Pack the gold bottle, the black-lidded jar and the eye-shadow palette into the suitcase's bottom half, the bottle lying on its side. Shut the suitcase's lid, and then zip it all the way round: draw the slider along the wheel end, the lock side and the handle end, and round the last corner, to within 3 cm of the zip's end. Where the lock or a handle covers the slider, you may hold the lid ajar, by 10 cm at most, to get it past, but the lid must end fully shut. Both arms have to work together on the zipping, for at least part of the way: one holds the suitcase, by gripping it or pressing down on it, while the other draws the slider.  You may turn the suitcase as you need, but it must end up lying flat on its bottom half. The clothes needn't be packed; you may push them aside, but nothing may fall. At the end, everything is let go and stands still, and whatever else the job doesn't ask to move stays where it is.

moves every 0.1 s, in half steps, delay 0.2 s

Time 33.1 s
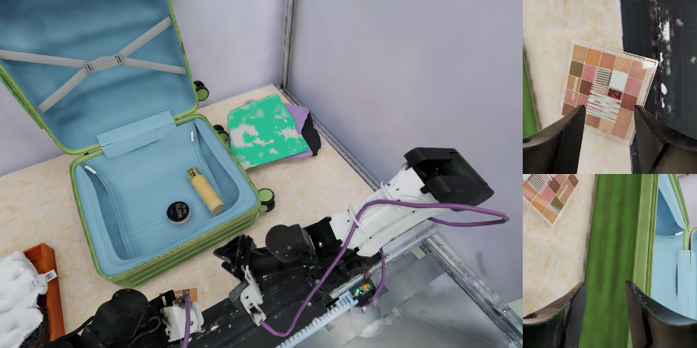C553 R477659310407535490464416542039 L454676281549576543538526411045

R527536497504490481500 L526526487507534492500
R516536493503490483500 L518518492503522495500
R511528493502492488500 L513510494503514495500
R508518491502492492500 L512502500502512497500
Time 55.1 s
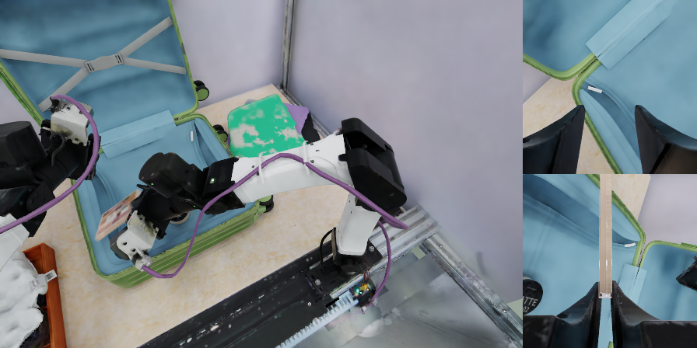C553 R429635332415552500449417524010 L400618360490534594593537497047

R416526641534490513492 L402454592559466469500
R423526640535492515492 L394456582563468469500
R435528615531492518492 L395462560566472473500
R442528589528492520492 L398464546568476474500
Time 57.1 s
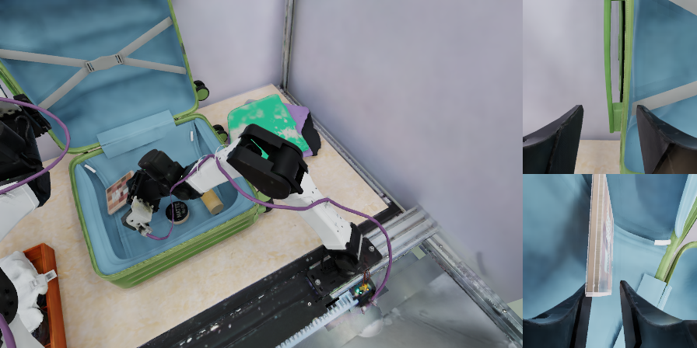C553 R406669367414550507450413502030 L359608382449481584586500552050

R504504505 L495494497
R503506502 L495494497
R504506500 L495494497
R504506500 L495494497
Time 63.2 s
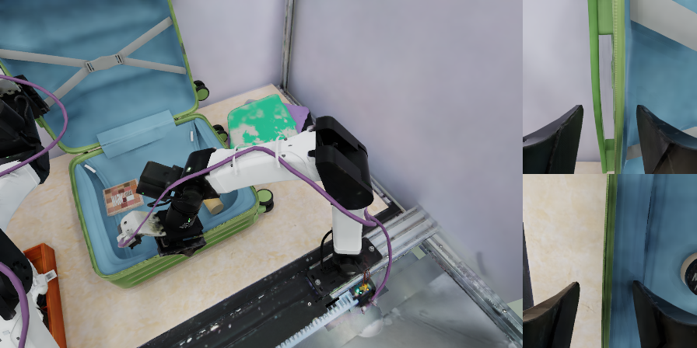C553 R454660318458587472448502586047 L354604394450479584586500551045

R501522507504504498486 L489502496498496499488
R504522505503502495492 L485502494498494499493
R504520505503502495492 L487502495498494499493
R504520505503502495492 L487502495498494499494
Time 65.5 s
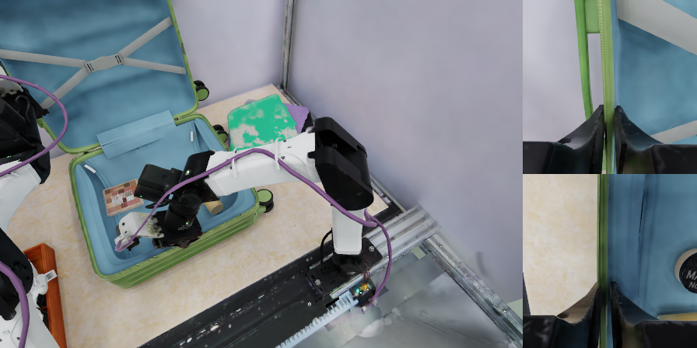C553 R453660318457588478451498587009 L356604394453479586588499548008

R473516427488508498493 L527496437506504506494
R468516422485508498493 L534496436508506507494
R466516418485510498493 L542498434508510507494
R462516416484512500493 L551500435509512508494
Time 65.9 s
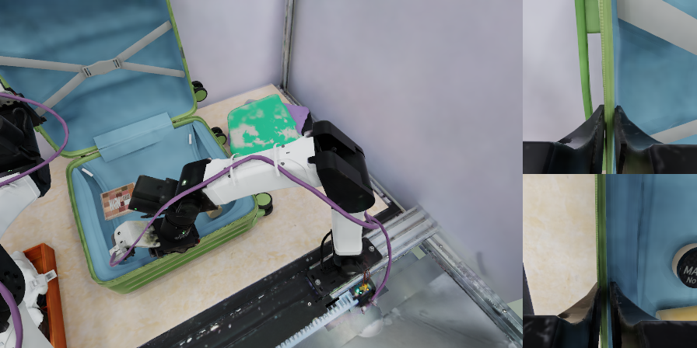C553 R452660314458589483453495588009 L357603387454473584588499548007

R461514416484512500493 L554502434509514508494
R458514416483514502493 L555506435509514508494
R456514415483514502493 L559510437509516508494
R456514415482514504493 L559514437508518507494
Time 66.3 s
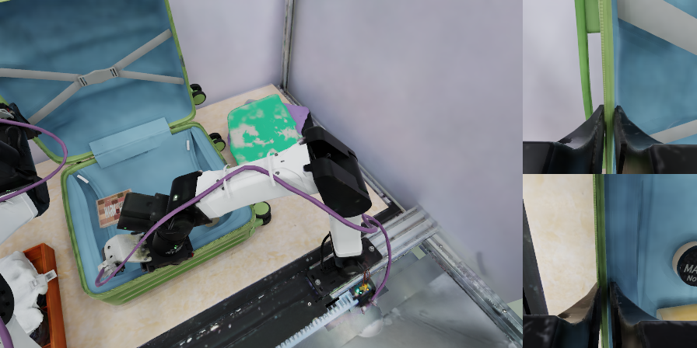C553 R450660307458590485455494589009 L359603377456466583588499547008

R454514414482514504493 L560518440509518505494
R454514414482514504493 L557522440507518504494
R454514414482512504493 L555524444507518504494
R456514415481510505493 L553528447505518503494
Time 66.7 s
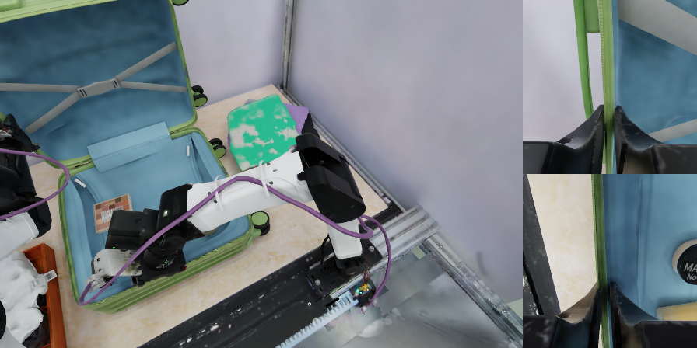C553 R448660301458590488459494591009 L362603368459458581590499544008

R458514416481510505493 L548530452503516502494
R460514417481508505493 L545530454503516502494
R460514417478506506493 L542530459502514501494
R462514416478504506493 L541530464500514500494
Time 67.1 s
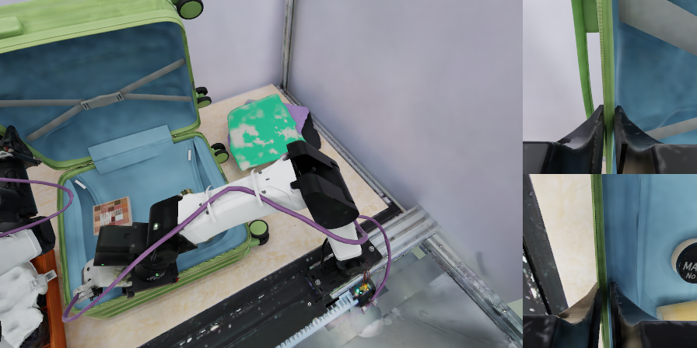C553 R445660297457590491464492593009 L366604360464452580591499540008

R467514424478502506493 L534526476497512501494
R470514428476500505493 L531524486496512500494
R488514472476498505493 L526520494494510499494
R507514516476498505493 L525520496494508499494
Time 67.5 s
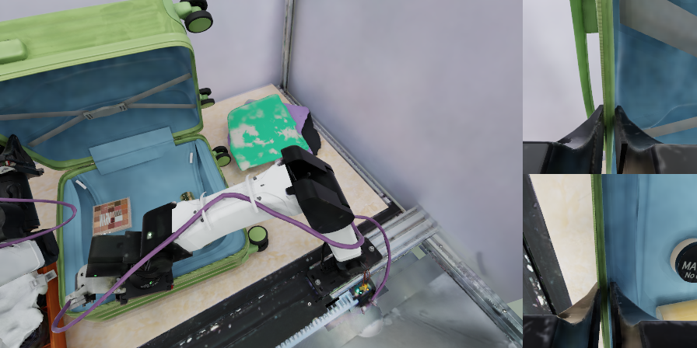C553 R443660295457590494467491594009 L368605356467449579592499538008

R506516513476496505533 L524520495494508499494
R507516504478496502533 L524520495492508498494
R507514504489498496529 L521520496492508498494
R496492495492498502500 L518516501492506498494
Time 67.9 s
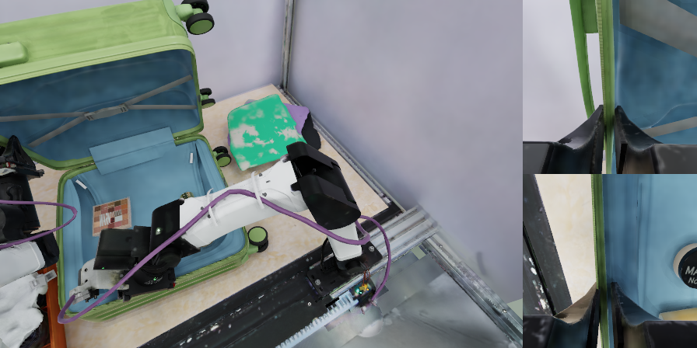C553 R444662296454588488467496594024 L369606355467448579593499538008

R493484492493496505500 L512514507494506499494
R492484493494496506500 L508512509494506499494
R493484496495498504500 L508512509496506500494
R502472504 L508512509496504500494
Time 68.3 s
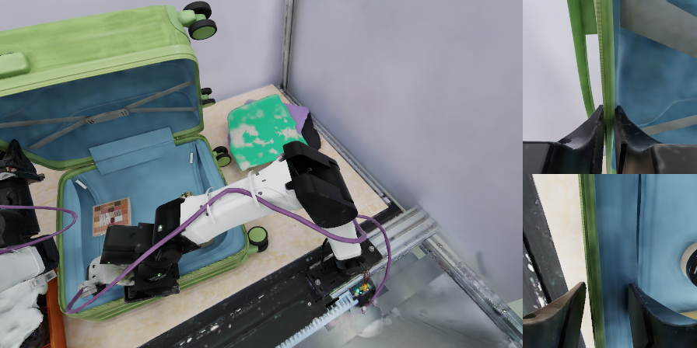C553 R445664296457589485467500594040 L370606353468449580593499537008

R511460509 L508510509496504500494
R524420523505498507500 L508510509496504500494
R534380538510496515500 L508510509496504500494
R502350570531486538492 L508508509
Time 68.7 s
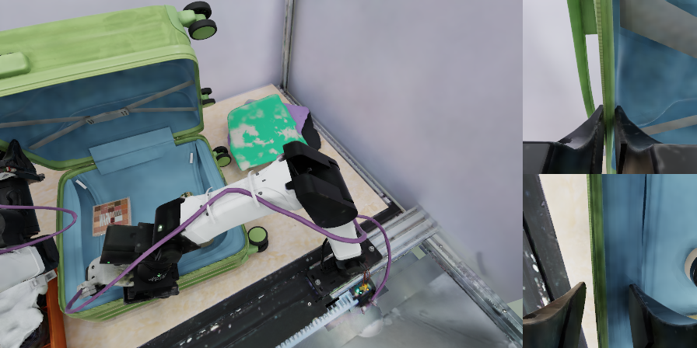C553 R445664295457589483466502594040 L370606353468449580593499537007

R465336598551476559492 L507508508
R436338620572472571487 L507508508
R423344631585474573493 L508508507
R432340636593482571489 L507508508
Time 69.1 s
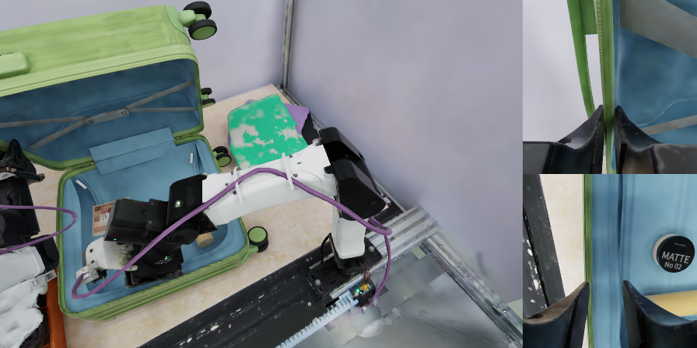C553 R446647301445582487460487591032 L370606353468449580593499537007

R448332636598490567493 L507508508
R470320635599500561488 L507508508
R486308630600506559493 L507508508
R508302627598516554490 L508508507
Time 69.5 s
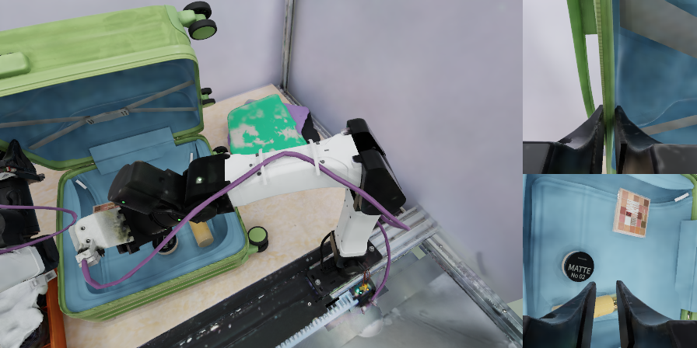C553 R437628318422562507462444573020 L370606353468449580593499537007

R527300626596524550495 L508508507
R545308615589530541494 L507508508
R559318607582536538500 L508508507
R558354584565534528494 L507508508
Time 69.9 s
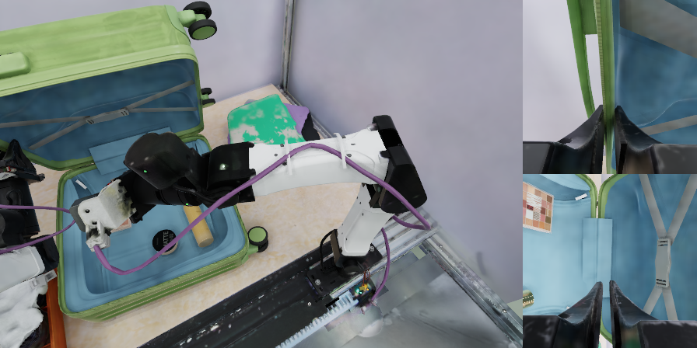C553 R436605333411535529479412542008 L370606353468449580593499537007

R555386566550530521500 L508508507
R542424544532522513500 L508508507
R530452528520516509500 L507508508
R524468523512512507500 L508508507
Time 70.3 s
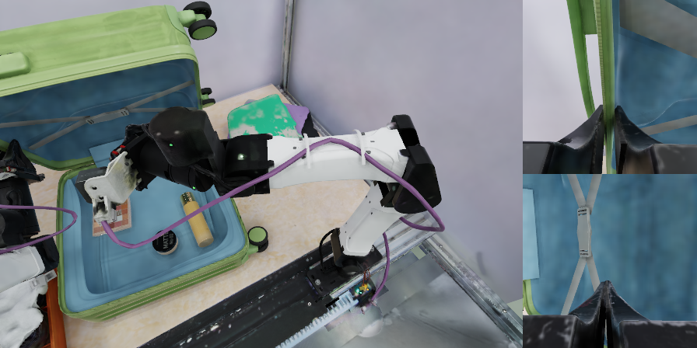C553 R441587344411512545494401516000 L370606353468449580593499537007

R521474519508512507500 L508508507
R521476516505510507500 L508508507
R521476516503510506500 L507508508
R519478515503508506500 L508508507
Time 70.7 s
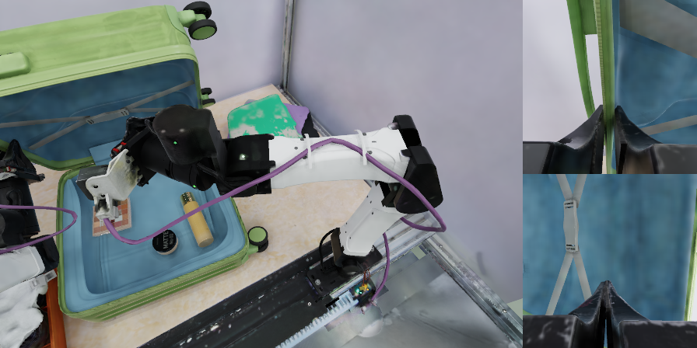C553 R442585345412509547495401511000 L370606353468449580593499537007

R515484511502506505500 L508508507
R507492504 L508508507
R502500501 L508508507
R497506498 L507508508
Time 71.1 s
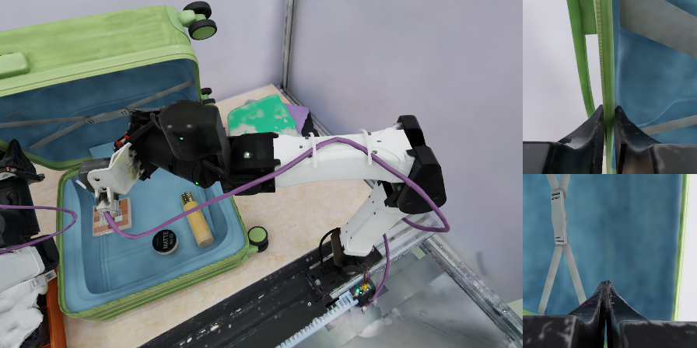C553 R444582346414505550499400509000 L370606353468449580593499537007

R496508500 L507508508
R497508498 L507508508
R496508500 L508508507
R495506497 L508508507
R497504498 L507508508
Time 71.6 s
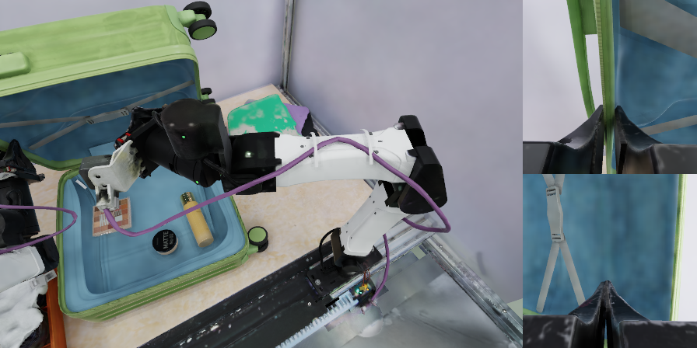C553 R445581347414505551500400509000 L370606353468449580593499537007

R497504498 L508508507
R497504498 L508508507
R497504498 L508508507
R490498506 L508508507
R485490514499496497500 L507508508
R472474530499492497500 L507508508
R460454542500488500500 L508508507
R458436538499486502500 L508508507
R462434527499486502500 L508508507
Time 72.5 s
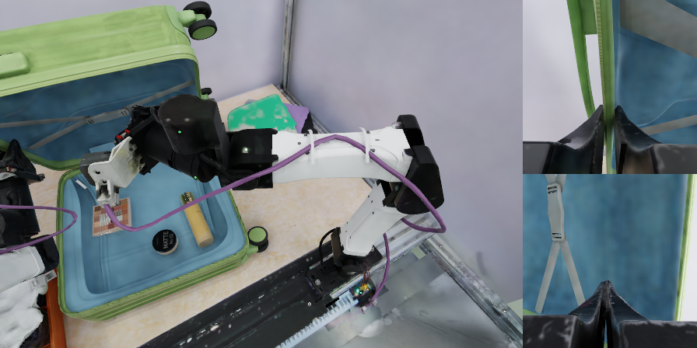C553 R443581350414507551498400509000 L370606353468449580593499537007

R472444509500486500500 L508508507
R479456497499488497500 L508508507
R486476492500492496500 L507508508498504499534
R490488494500494496500 L507508508497504498534
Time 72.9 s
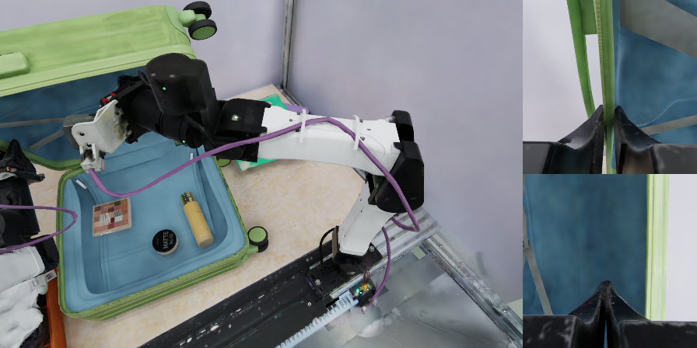C553 R439571357413504549500400509000 L370606353468449580593499537007

R491496495 L508506507498504499529
R491494495 L488480489511494501500
R493490496 L484474484513492501500
R493488496 L484474484513492501500
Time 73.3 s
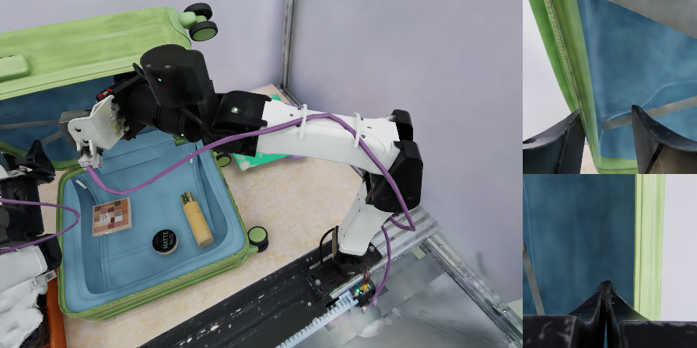C553 R439570357412507547498400510000 L373611356471456585595501532040

R495488497 L484474484513492501500
R498488496 L490482473512494502500
R499486497 L494490462511494501500
R501488498 L489508434503494499494
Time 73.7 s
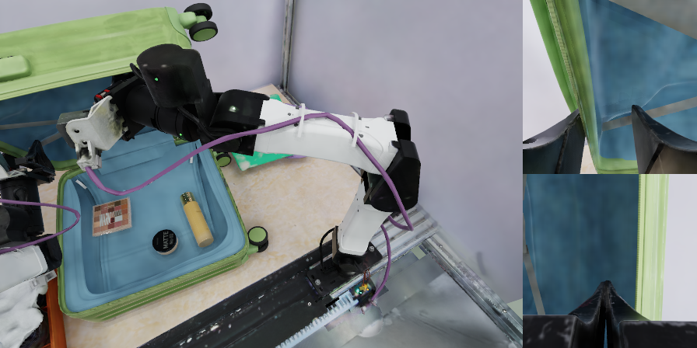C553 R438571356412508547496401510000 L373611356471455585595500532040

R501488498 L478520409497492498494
R507500488 L431506394482490495479
R512512475 L393478393476490493483
R527542440 L373468407468492491477
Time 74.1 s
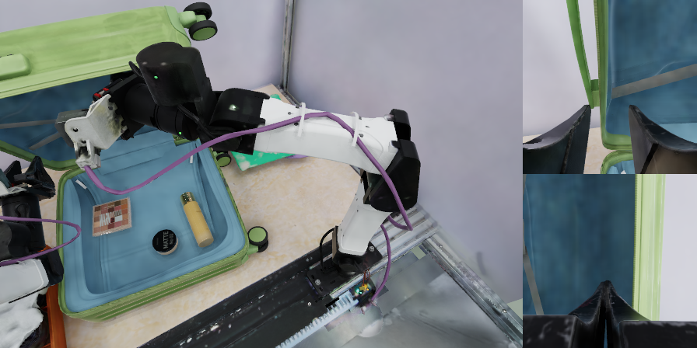C553 R437570356412507546497401510000 L371618348468460586594498535033

R542572409 L379492422461496484488
R564600387 L415512456462504483485
R573604383499508506500 L445522476468506484495
R575614396500512509500 L478516490479508488500
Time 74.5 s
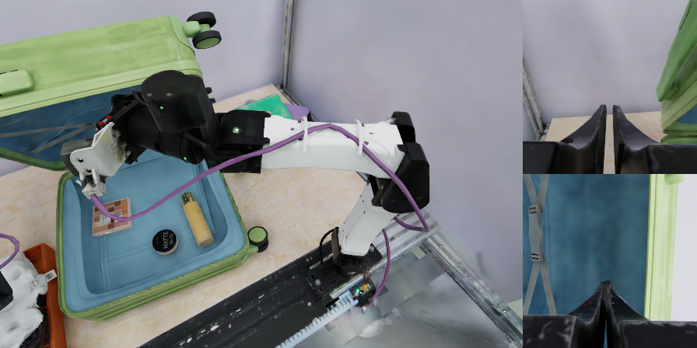C553 R439578346410509542494401509000 L350614332459471586590500543003

R575616409499516513500 L496500495489506496500
R571618428496518519500 L501482498495504502500
R570618438494520522500 L497472494
R563618453492520526500 L495464493502498508500
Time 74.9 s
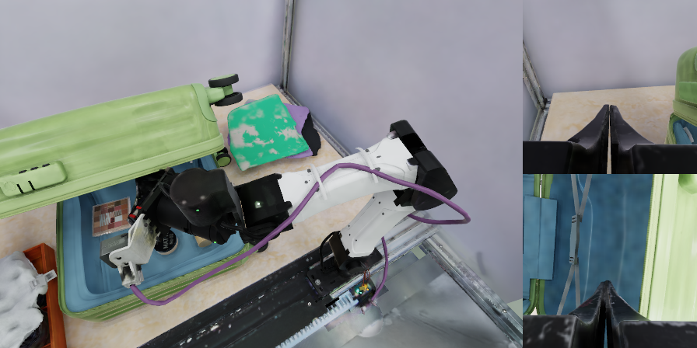C553 R447602323409514538487401505000 L346620331460485590592497540000

R557620464490522529500 L493460492504498509500
R547624478489524528500 L501448487496498507500
R544622488488522530500 L513444482486498501500
R537592500485522531500 L540426470460500486500
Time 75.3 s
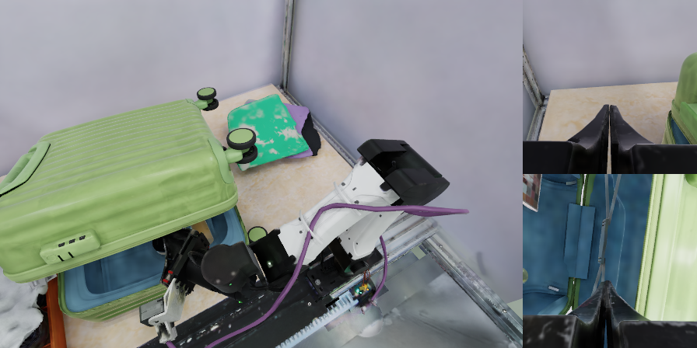C553 R453628310408515537485401502000 L346619330460486591592497539000

R534564510483520534500 L564418460437502473500
R533526507482520536500 L605450486415510459500
R536508502481520538500 L639504510400516445500
R544492484482520531500 L676584542390524438500
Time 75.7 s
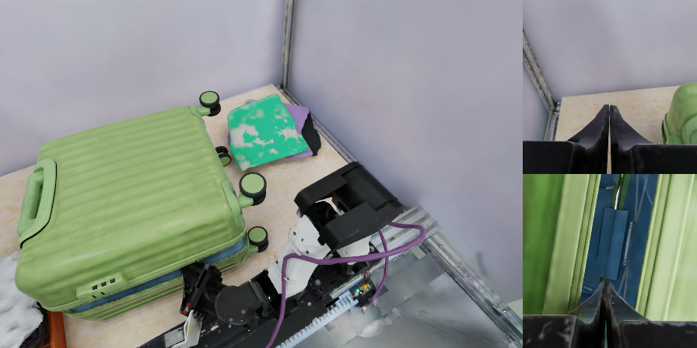C553 R456652305409516538483401500000 L350597326460492591591502540000

R550494469487518523500 L701626555386530438500
R551494471489516515500 L716640540386532449500
R546492476490516513500 L716640517390532463500
R534488492491516511500 L640624485415516479500
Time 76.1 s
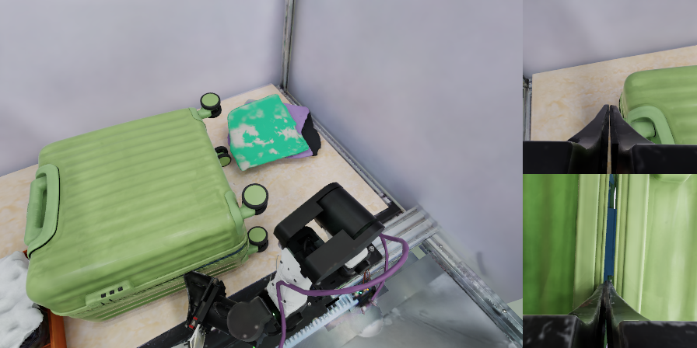C553 R459655299409508540492400504000 L372590335475526593596497527000

R523490504492514509500 L559598469441502490500
R518502513496512502500 L502572469463492497500
R517508514501510498500 L487546483478492499500
R515510513501508498500 L489532496487494499500
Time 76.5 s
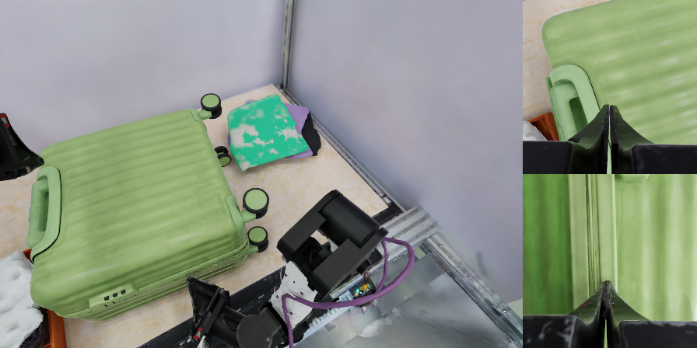C553 R462652295409504542499400508000 L396602337493558581599493514000

R515510511501506498500 L490526501490496501500
R511510509502506497500 L492520507493498501500
R510510506 L494516506
R508510502 L498508503
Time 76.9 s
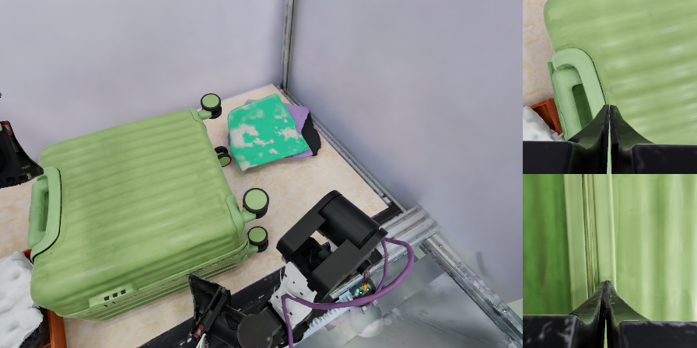C553 R463652296411504545500400509000 L395605335490563577598494517000

R506510501
R504510500 L500496500
R503510502 L500496500
R502508501 L500496500
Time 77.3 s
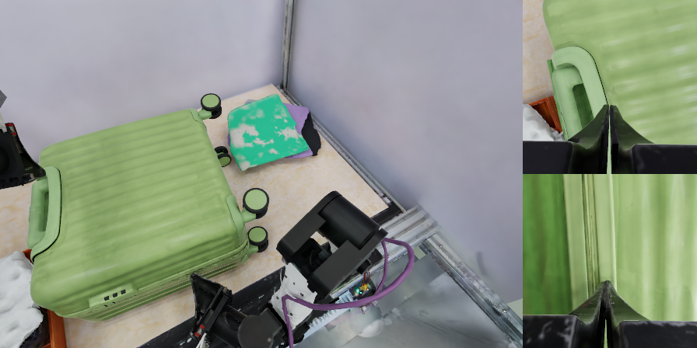C553 R464652297412504546500400509000 L395607335490565575598494518000

R500506500 L500496500
L502496501
L502496501
L502496501
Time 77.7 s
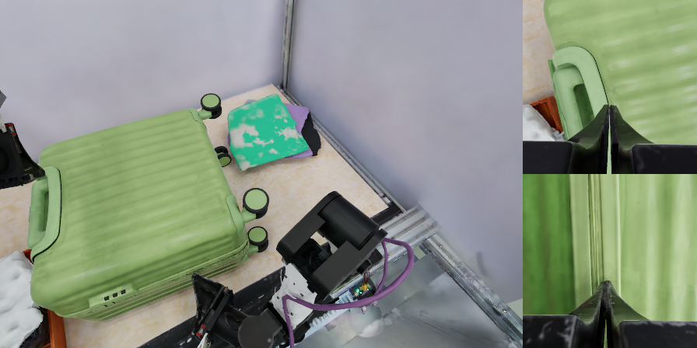C553 R464653297412505547499400508000 L394607335490565575598494518000

L502496501
L503496499
R506486494493496501500 L560504492484512500500
R510472490486492501500 L616510483467524502500
R523438476469486498500 L651530478456530505500
R533404466452480500500 L662562470448530507500
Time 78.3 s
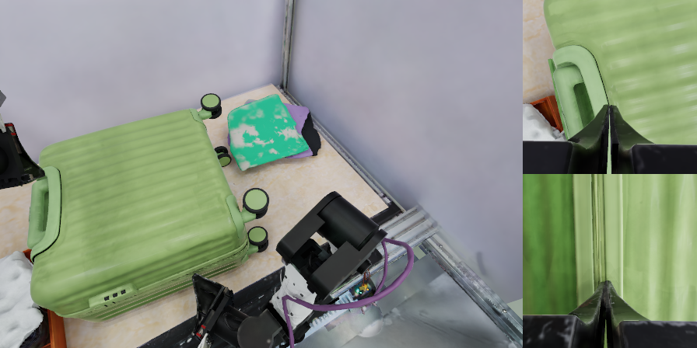C553 R465654297411506546497400508000 L397606335491566575599495516000

R545380473434480499500 L604588467455512507500
R552380481424480496500 L555586476467498506500
R559394513417486488500 L515558486481490505500
R573404541413490483500 L500538491486490504500
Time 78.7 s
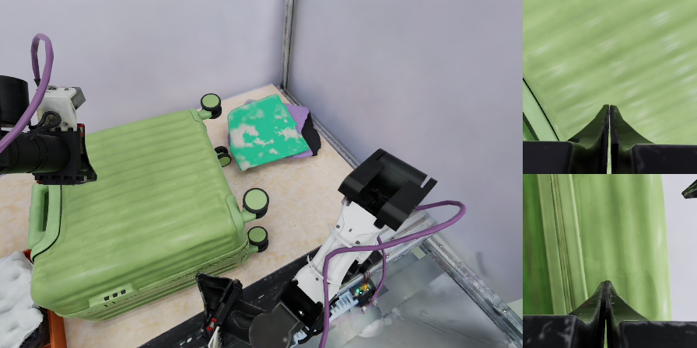C553 R470638293407511536501405532000 L421610334503577563600499496000

R583408577401496483500 L499516497495492502500
R589408606392502487500 L504514498496496500500
R587428630386510490500 L504514498496496500500
R583456625388508491500 L504514498
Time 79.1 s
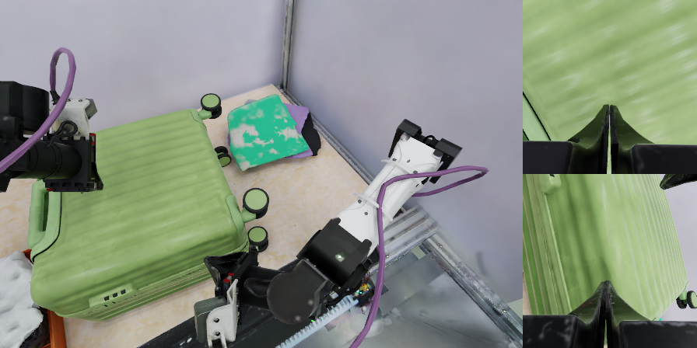C553 R478619298406523523499427568000 L421615333500581559600501499000

R568492610393504494500 L504514498
R557502594394500500500 L505512498
R540510571395492511500 L504510500
R527500561395486523500 L503506499
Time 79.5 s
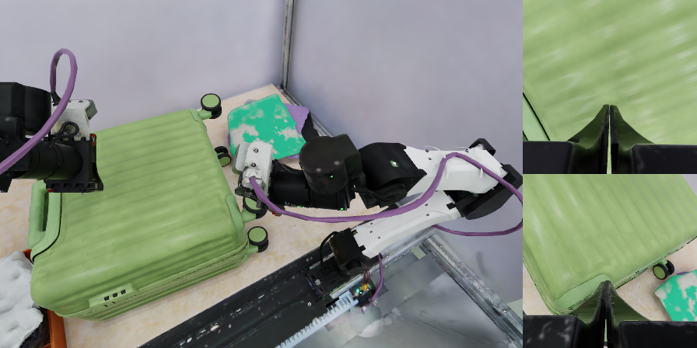C553 R491609328409532527518472594000 L421616333499581558600500501000

R525490581387492537500 L500506500
R524486608379498546500
R519490628376504552514
R514492637379504555506
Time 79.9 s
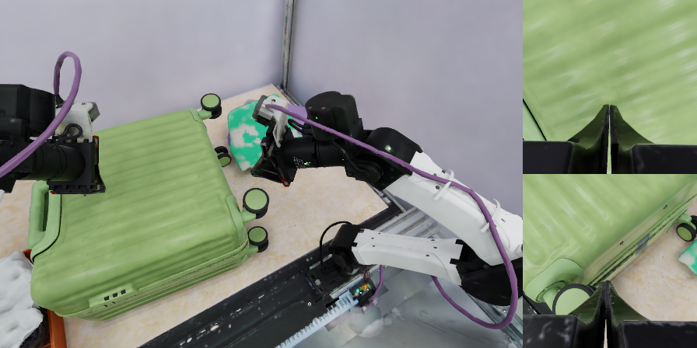C553 R497616344412541523531514594000 L421617332499582558600500501000

R498496632393500554507
R478494612416492551500
R462496603439490543506
R462502616451494537506
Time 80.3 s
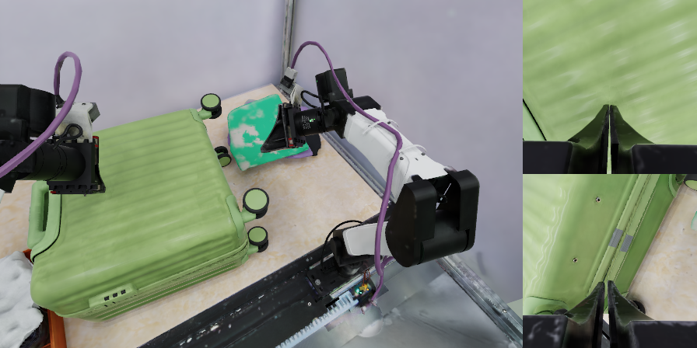C553 R501628369409539512539574555005 L421617332499582557600500501000

R458524626457494531511
R457540628460494526507
R451544626464492523510
R447542626467490522506
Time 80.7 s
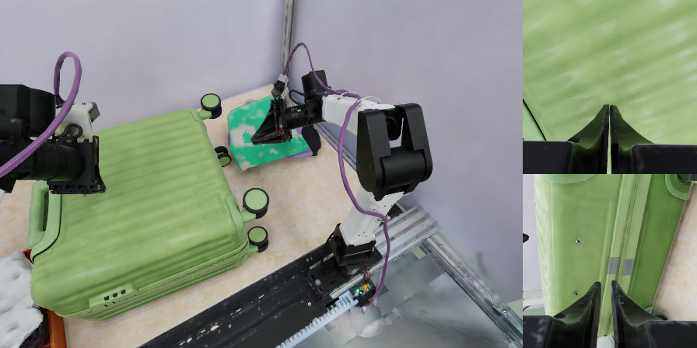C553 R494638386405530500529593524014 L421617332499582558600500501000

R426528619474482522507
R403518606480476523500
R378500585489468524500
R366486566493462524500
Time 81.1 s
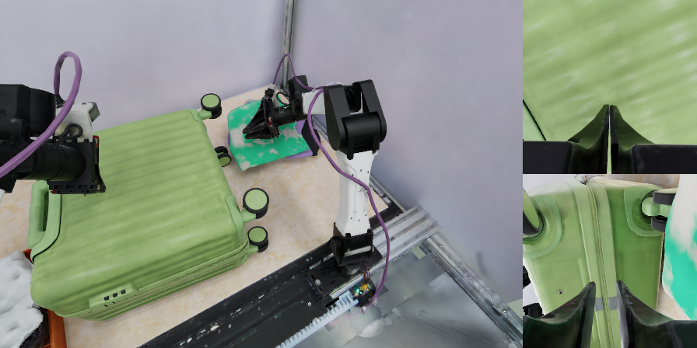C553 R486652407403525493525597502023 L421617332499582558600500501000

R367476540498462524500
R376474515496462523500
R399478479490468522500
R411478466490470522500
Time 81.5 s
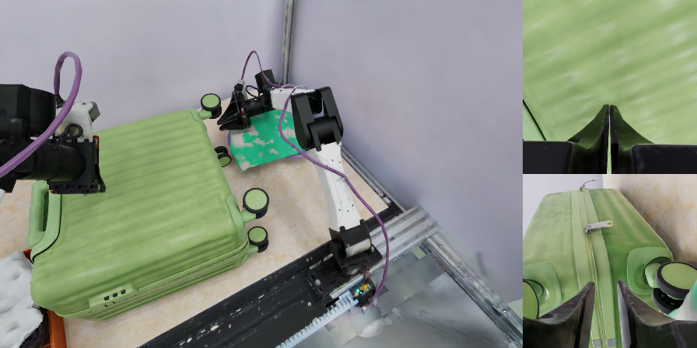C553 R464657419404517478517599503023 L421617332499582558600500501000

R422480456492474523500
R424476459498476524500
R439480465501478523505
R452484471503480520505
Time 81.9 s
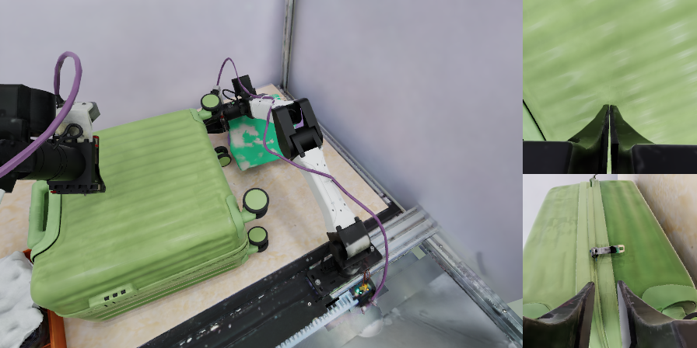C553 R448658415406509466511599497023 L421617332499582558600500501000

R478480483505486516500
R493468496509492512500
R505458503514494512500
R507458504516496512500
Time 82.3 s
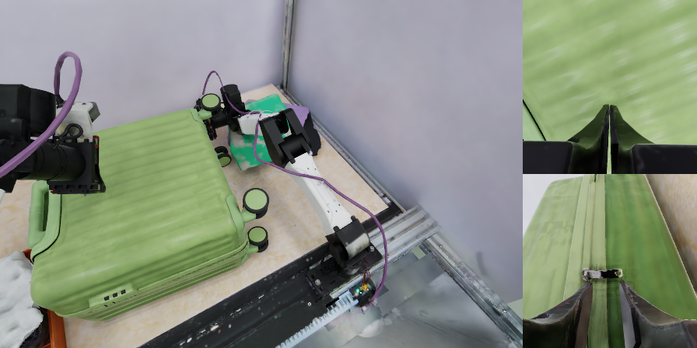C553 R439661410409502459506599491028 L421617332499582558600500501000

R507460504515496511500
R507464504515496511500
R507466504513496510500
R504472505510498506500
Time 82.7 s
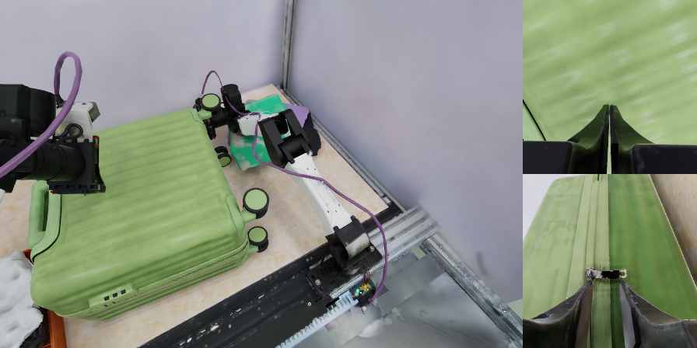C553 R439660410409501459504600492028 L421617332499582558600500501000

R504484505507500504500
R503492502
R502496501
R502496501
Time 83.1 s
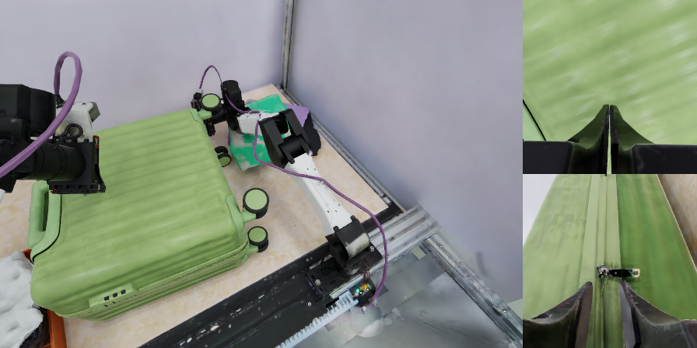C553 R439657410410500457501600497028 L421617332499582558600500501000

R502496501
R502496501
R500496500
R500496500
R498496499
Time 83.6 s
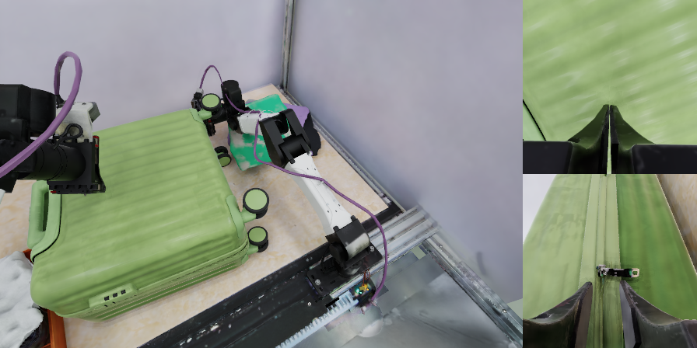C553 R440657410410500457500600498028 L421617332499582558600500501000

hold
hold
hold
hold
